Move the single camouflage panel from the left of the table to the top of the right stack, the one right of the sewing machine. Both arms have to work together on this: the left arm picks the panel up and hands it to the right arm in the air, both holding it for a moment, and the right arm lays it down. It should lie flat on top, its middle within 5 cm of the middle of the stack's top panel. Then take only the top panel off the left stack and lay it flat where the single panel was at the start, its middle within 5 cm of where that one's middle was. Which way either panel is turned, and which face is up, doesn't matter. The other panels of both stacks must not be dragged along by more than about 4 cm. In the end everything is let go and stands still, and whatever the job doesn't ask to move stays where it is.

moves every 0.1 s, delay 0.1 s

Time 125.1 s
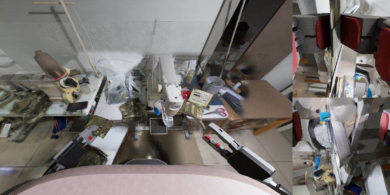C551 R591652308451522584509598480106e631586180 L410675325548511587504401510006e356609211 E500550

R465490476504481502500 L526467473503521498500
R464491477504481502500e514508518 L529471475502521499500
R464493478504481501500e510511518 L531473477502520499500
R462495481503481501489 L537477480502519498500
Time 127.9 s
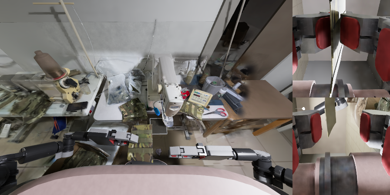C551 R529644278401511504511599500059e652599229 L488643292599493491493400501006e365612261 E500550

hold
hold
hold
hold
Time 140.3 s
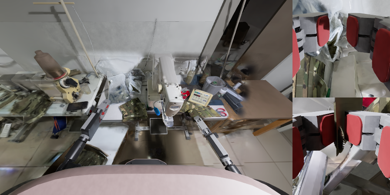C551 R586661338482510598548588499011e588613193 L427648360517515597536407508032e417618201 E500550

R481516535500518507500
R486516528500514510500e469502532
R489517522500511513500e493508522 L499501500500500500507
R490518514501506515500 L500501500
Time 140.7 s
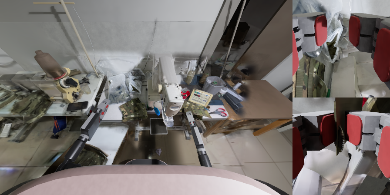C551 R579669351505510599537592489011e566615207 L426648360517515597536407508034e417618201 E500550

R496519508501503518500
R499518505501502516500
R500517503501502514500 L500500500500500500506
R499515502501501511500e521511507
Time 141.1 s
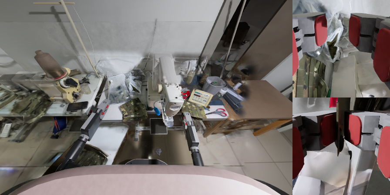C551 R577676354507510599515598489011e569618213 L426648360517516597536407509034e416618201 E500550

R500513501501500509500e522511507
R499511500500500506500 L500500500500500500508
R500508501500500503500
R500504500
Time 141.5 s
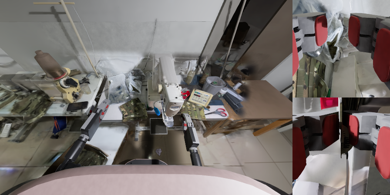C551 R577682355507511599501599489011e576622217 L426648360517516597536407509030e416618201 E500550

L500500500500500500506
hold
hold
hold
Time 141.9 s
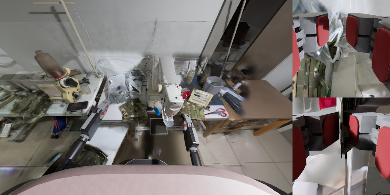C551 R577682355507511599500599489011e576622218 L426648360517516597536407509028e416618201 E500550

L500500500500500500506
hold
hold
L500500500500500500507
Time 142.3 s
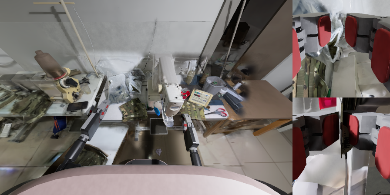C551 R577682355507511599500599489011e576622218 L426648360517516597536407509029e416618201 E500550

hold
hold
L500500500500500500505
hold
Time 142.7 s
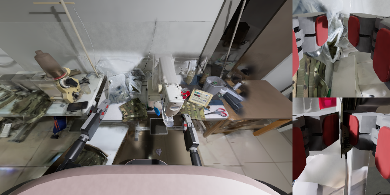C551 R577682355507511599500599489011e576622218 L426648360517516597536407509033e416618201 E500550

hold
hold
L500500500500500500507
hold
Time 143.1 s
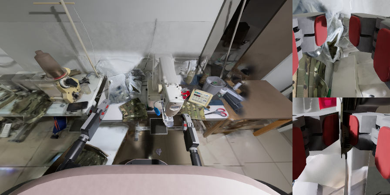C551 R577682355507511599500599489011e576622218 L426648360517516597536407509034e416618201 E500550

hold
L500501500500500500506
hold
hold
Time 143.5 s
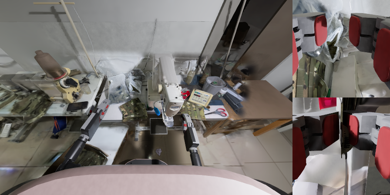C551 R577682355507511599500599489011e576622218 L427648360517516597536407508031e416618201 E500550

hold
hold
hold
hold
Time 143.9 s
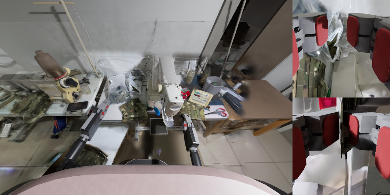C551 R577682355507511599500599489011e576622218 L427648360517516597536407508029e416618201 E500550

L500500500500500500507
hold
hold
L500500500500500500506
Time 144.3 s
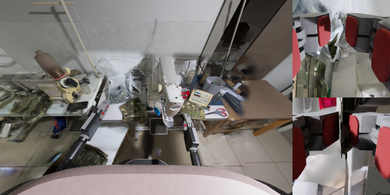C551 R577682355507511599500599489011e576622218 L427648360517516597536407509025e416618201 E500550

hold
hold
hold
L500500500500500500506
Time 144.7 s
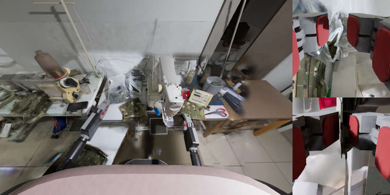C551 R577682355507511599500599489011e576622218 L427648360517516597536407509032e416618201 E500550

hold
hold
L500499500500500500506
hold
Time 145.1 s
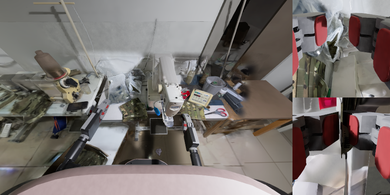C551 R577682355507511599500599489011e576622218 L427648360517516597536407509034e416618201 E500550

hold
hold
L499500500500500500507
hold
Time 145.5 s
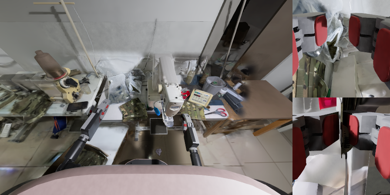C551 R577682355507511599500599489011e576622218 L427648360517515597536407508034e416618201 E500550

hold
L500500500500500500506
L500500500500500500505
hold
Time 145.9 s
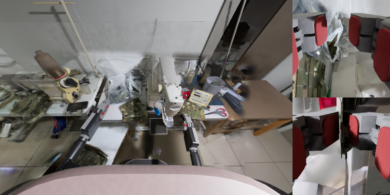C551 R577682355507511599500599489011e576622218 L427648360517515597536407508034e416618201 E500550

hold
L500500500500500500505
hold
hold
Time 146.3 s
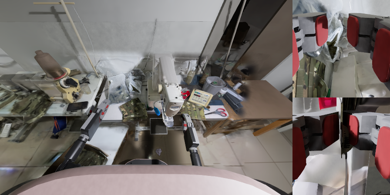C551 R577682355507511599500599489011e576622218 L426648360517515597536407508028e416618201 E500550

L500500500500500500508
hold
hold
L500500500500500500507
